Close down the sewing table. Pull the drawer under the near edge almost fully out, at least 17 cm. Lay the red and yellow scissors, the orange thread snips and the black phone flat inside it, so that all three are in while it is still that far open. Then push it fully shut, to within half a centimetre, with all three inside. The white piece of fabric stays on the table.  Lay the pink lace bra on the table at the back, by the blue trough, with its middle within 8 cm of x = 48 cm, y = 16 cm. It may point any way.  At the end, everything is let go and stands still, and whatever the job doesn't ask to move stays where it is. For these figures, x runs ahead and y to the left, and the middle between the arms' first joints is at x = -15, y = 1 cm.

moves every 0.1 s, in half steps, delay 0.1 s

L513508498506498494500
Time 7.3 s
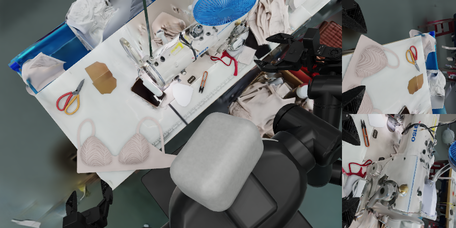C580 R578723351430557543551498586093e617707242 L426728230469560574592499539092e513686134

L524518497511496488500
L548540491522490475491e553456499
L565552489529486468491e559442495
L583574476531484458484
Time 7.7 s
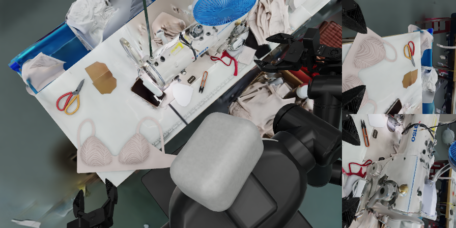C580 R578723351430557543551498586093e617707242 L432731230472553580590485541089e520681134

L592576481538482454488
L595584478540482451484e516456488
L599582480540482451489e506480494
L593584486537484452485
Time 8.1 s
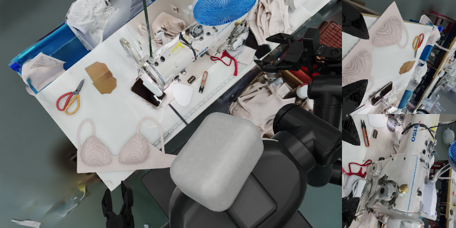C580 R578723351430557543551498586093e617707242 L449744227476536590574447541071e527673133

L589584495539484453489
L576582506540482455485e493552521
L578588512540482455489e484562526
L574592523540484455484
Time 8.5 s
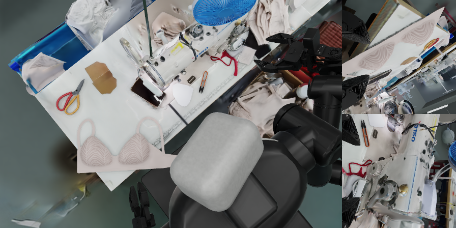C580 R578723351430557543551498586093e617707242 L465759226473517595548417529055e527679137

L570598530541484454489
L558594540541484454484e462596563
L553592544540484455489
L534578555536486471486
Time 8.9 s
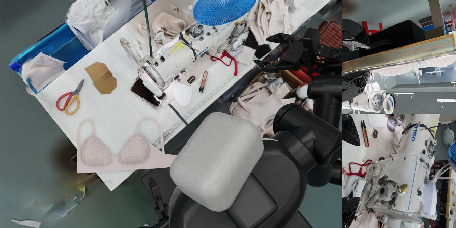C580 R578723351430557543551498586093e617707242 L477777231463498593516401505038e522696149

L516566563531488485490
L499542561520492497490
L494528554512494502494
L498512529508498502500
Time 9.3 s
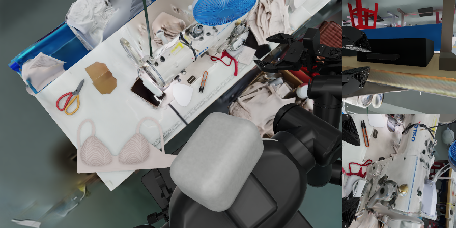C580 R578723351430557543551498586093e617707242 L479787241454484587508401486025e512712166

L505506516
hold
hold
hold
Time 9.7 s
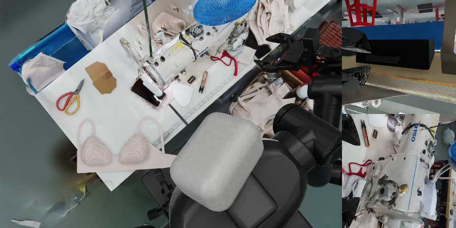C580 R578723351430557543551498586093e617707242 L479788244454482587508402484023e509715171

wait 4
L490498510
L482496522
L471492532
L467490537
L469490533e475504491
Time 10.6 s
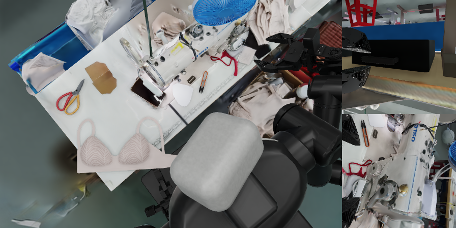C580 R578723351430557543551498586093e617707242 L475788248454483587508401485023e508715171

L473492526e472504492
L492496528
L487496525
L488496514499500502489
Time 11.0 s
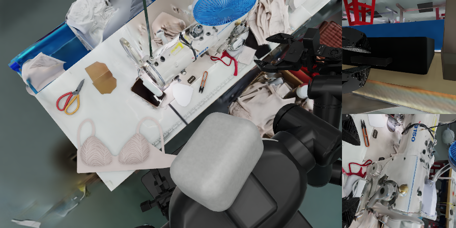C580 R578723351430557543551498586093e617707242 L470787253454482587508402484023e504716170

L494492506499500502489
L500496500500500500479e486498488
L500502500498500499484e484500492
L502502501498502499486
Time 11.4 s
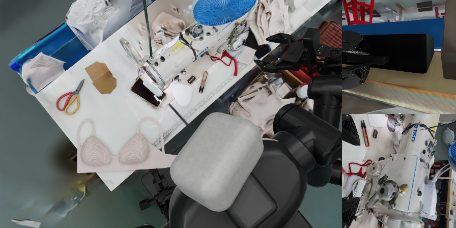C580 R578723351430557543551498586093e617707242 L469786255454482587508402484015e503716170

L500502500498500499486
L500502500500500500486
hold
hold
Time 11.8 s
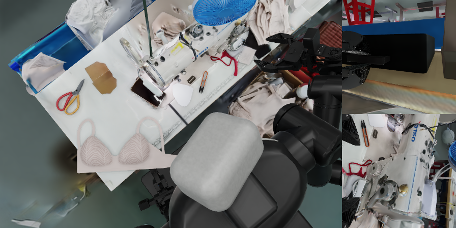C580 R578723351430557543551498586093e617707242 L469786255454482587509402484015e502716169

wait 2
L507502490
L517500482496498498490
L534500461
L546500447495500497490
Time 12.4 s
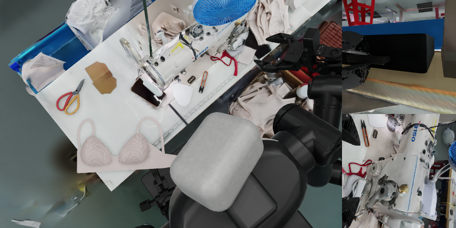C580 R578723351430557543551498586093e617707242 L471786252454483587508401485015e503715167

L556500437495500497490e511480458
L563500429493500496490e511478458
L567500425493502496490
L568500423493502496490
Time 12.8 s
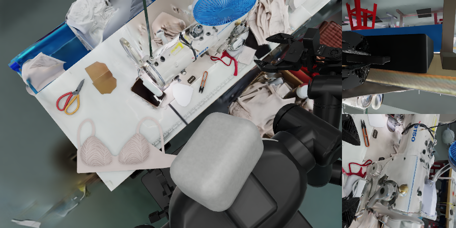C580 R578723351430557543551498586093e617707242 L482786240453487587506401489015e506712161

L568500423495500497490
L567500425495500497490
L558502433495500497490
L552502441495500497490
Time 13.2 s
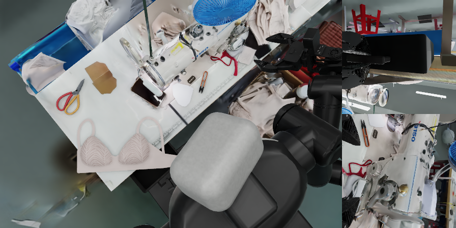C580 R578723351430557543551498586093e617707242 L495786226453491588504400493014e511708157

L539500457
L529500466496500498490
L516500483e493498492
L506500492e490498493
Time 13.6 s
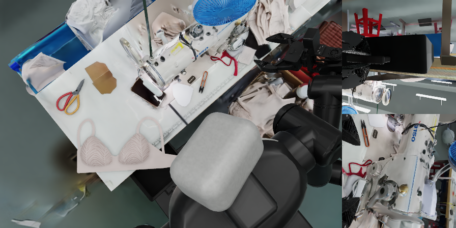C580 R578723351430557543551498586093e617707242 L501786218453494588503400495014e514707156

hold
hold
hold
L500500500500502500517
L500500500500500500517
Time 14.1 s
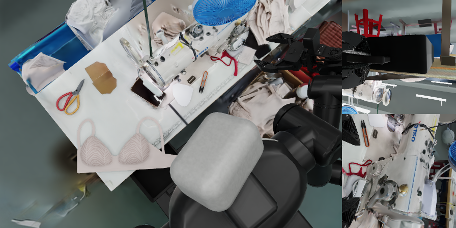C580 R578723351430557543551498586093e617707242 L502786218453494588503400495015e513707155

L500500500500500500514
L502498501500500500506
hold
hold
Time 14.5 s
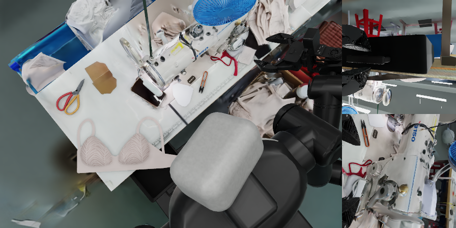C580 R578723351430557543551498586093e617707242 L502786218453494588503400495029e513707155

hold
hold
L510500485
L518498471
L515468467494508506500
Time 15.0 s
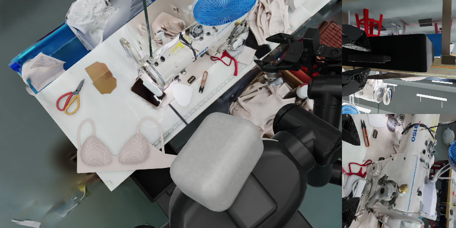C580 R578723351430557543551498586093e617707242 L503786216453494588503400495029e513705153

L508438472490514515500
L491398479486524526500
L481374492483530532500
L454380514482534538500
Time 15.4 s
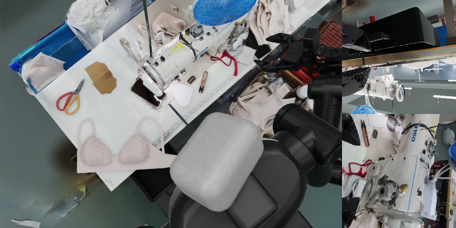C580 R578723351430557543551498586093e617707242 L503772212467497594518402503030e507693138

L437398537479538539500
L413432562481538540500
L402458577482536538500
L394478589484536539500
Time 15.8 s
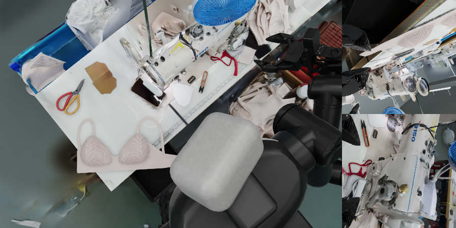C580 R578723351430557543551498586093e617707242 L490757221492508599545412511030e483677125

L395484591485536537500
L393486595485534537500e377468535
L397486595485534537500e386464544
L390486596484534539500
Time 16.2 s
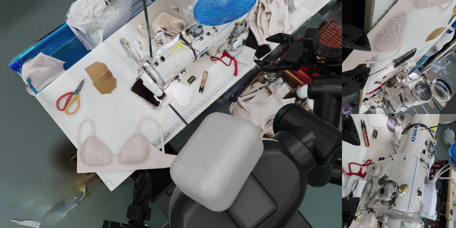C580 R578723351430557543551498586093e617707242 L470756238513523597568427508030e455671130

L392486597485534537500
L393484599485536537500
L394486598484534539500
L387484598486534540500e470520543
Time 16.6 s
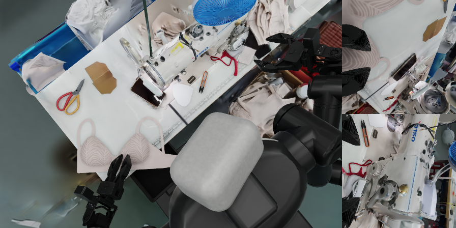C580 R578723351430557543551498586093e617707242 L450756255528541587585447497030e435665143

L384482599487532538500
L378480605487528538500
L384480608487530538500
L391486607488530535500
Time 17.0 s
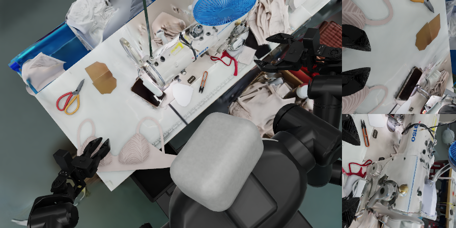C580 R578723351430557543551498586093e617707242 L430756271535561571593469481030e430674155

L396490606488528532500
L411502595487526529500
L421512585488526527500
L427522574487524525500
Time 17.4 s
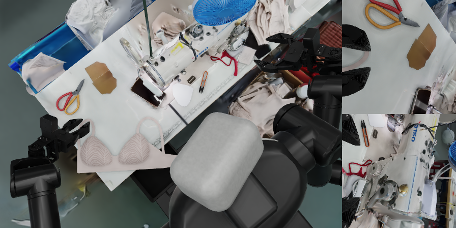C580 R578723351430557543551498586093e617707242 L409757289532576557592489463030e425684179

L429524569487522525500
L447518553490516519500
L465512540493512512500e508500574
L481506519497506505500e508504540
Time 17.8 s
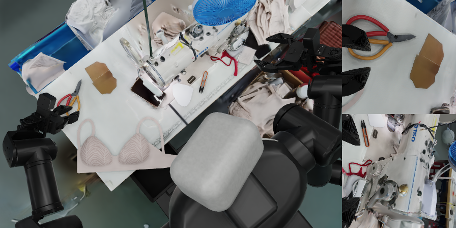C580 R578723351430557543551498586093e617707242 L397762300527585545587499450030e424684200

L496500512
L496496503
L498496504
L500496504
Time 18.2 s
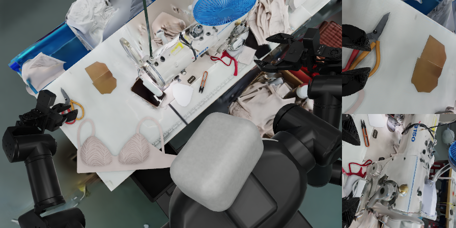C580 R578723351430557543551498586093e617707242 L395763302526586544586500449030e425685204

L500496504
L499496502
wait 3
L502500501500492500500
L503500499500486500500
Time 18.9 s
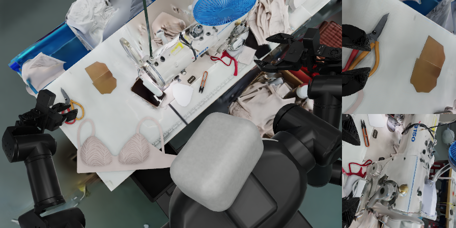C580 R578723351430557543551498586093e617707242 L395763302526586545587500450030e425685204

L510502498500476500500
L512502499500466500500
L518500500500458500500
L521500500501450498500
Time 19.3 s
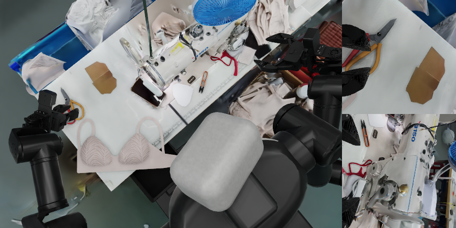C580 R578723351430557543551498586093e617707242 L396763302515586549595501470030e427688200

L524498501501448498500
L525498504503450499500
L524496506504450497500
L525500504505448496500
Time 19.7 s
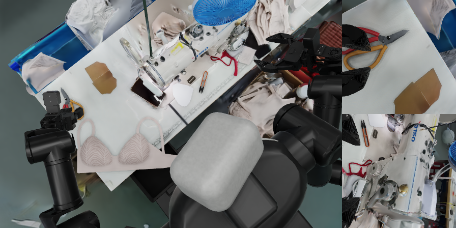C580 R578723351430557543551498586093e617707242 L398763301494586550600502508030e434697200

L522498505504452497500
L522500505502458496500
L518498505502472496500
L515500506505482496500
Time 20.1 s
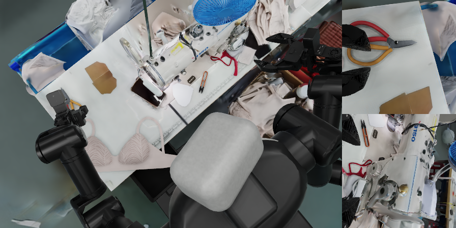C580 R578723351430557543551498586093e617707242 L401763301479586547592502539030e449708208

L504502500503490499500
L505504498
hold
hold
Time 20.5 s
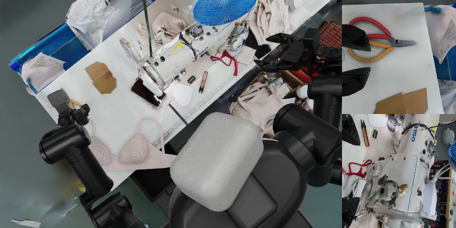C580 R578723351430557543551498586093e617707242 L402762302477585547590500544030e454710210

hold
L502506501
L501510503
L500512504
L501510503
L503510504
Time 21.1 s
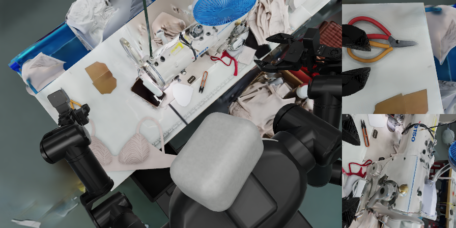C580 R578723351430557543551498586093e617707242 L401764302477585547589500545030e454710210

L503510504e486494492
L503512504e484494492
L494510499
L498508504
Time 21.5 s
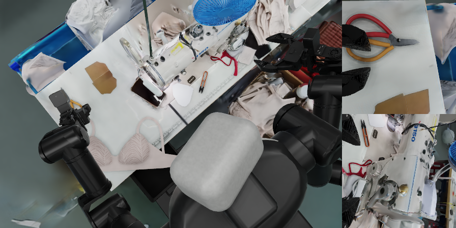C580 R578723351430557543551498586093e617707242 L402766303477585547589500545030e452710209

L501510503
L501510503
L501512503
L502514501e484494492
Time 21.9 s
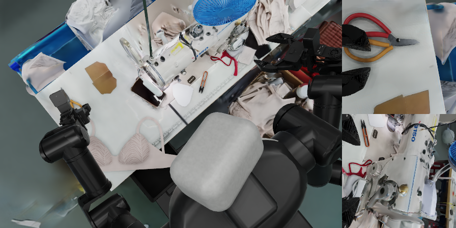C580 R578723351430557543551498586093e617707242 L401767303477585547589500545030e452710209

L502512501e483492489
L495510497
L499510502
L502510501
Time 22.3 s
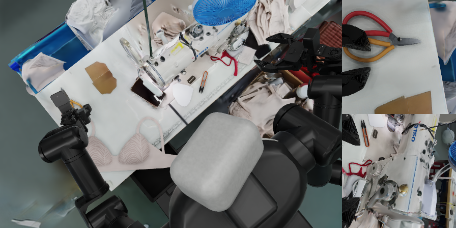C580 R578723351430557543551498586093e617707242 L401769303477585547589500545030e450709208

L501510498
L501512498
L503514499e487494491
L505518496e485492490
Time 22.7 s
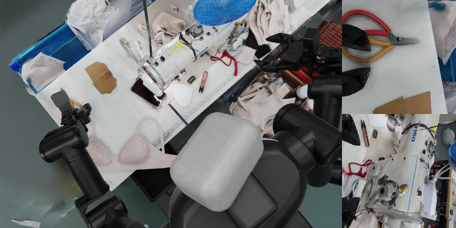C580 R578723351430557543551498586093e617707242 L401770304476585548589500545030e450709207

L500500500500500500500
L500500500
hold
hold
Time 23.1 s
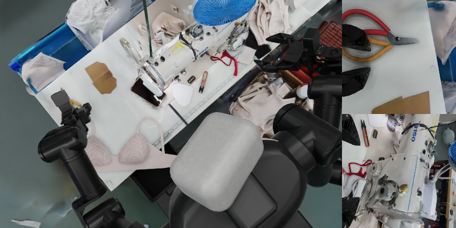C580 R578723351430557543551498586093e617707242 L401770305476584548589500545030e448708206

L502502501500500500470
L502502501500500500470
L503502499500500500479
L501502498500500500490
